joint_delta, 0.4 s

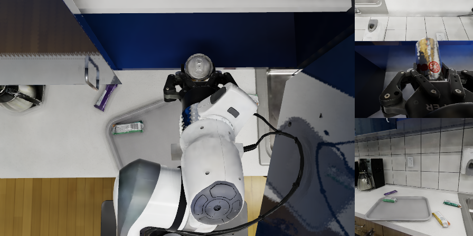R joints -23 -24 9 -97 16 118 -19, 548 -60 727, 72 2 -69, -3 100 0, 58. Camera 360 -14 1414, 12 -1 -99, 0 -100 1

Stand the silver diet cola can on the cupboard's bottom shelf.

R499700552684423519567460
